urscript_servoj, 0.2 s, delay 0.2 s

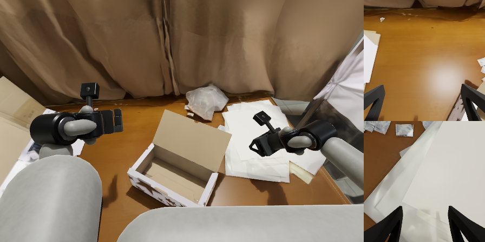R joints 9 55 -5 -128 35 56 -11, 476 -227 106, 48 28 -83, 51 -86 0, 52. L joints 18 22 30 -150 51 82 19, 469 305 254, 74 7 -66, 10 -100 0, 90. Torso joints 700. Base. Camera 62 58 667, 70 0 -72, -1 -100 -1
servoj([0.1518, 0.9636, -0.0875, -2.2426, 0.6142, 0.9803, -0.1889]) # right
rq_move(107) # right
servoj([0.3088, 0.3838, 0.5161, -2.6109, 0.8832, 1.4304, 0.3356]) # left
rq_move(1) # left
set_torso([0.700])
set_base([0.000, 0.000, 0.0000])

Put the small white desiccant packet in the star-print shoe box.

rq_move(109) # right
set_base([0.019, 0.003, -0.0054])
